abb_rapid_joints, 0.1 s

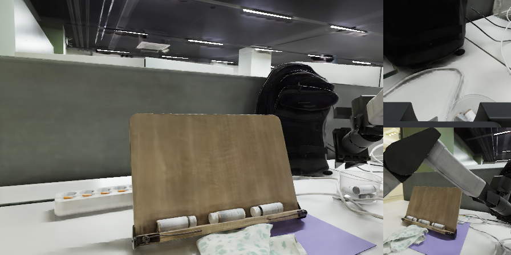R joints -41 138 103 7 -6 -3, 499 -414 99, 73 -51 -45, -57 -82 0, 26. Camera -9 322 281, 91 -41 -10, -40 -91 3
MoveAbsJ [-41.0,137.5,103.1,7.5,-5.7,-3.2], vmax, fine, tool0;
g_MoveTo 26.0;

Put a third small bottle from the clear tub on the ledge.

MoveAbsJ [-41.0,137.5,102.5,7.4,-5.3,-3.0], vmax, fine, tool0;
